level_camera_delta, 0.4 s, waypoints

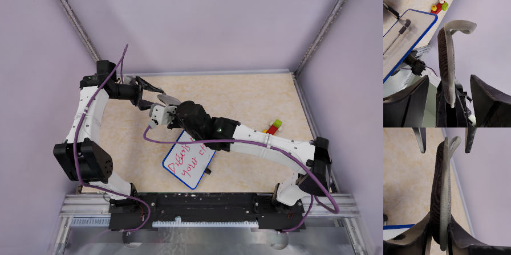R -66 563 402, -55 37 75, 32 -74 59, 12. L -153 564 454, 81 51 29, 29 -79 54, 53. Camera 861, -4 87 49, 100 4 0

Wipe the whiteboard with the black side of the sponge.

R498506499504499495488 L511521514498496503475
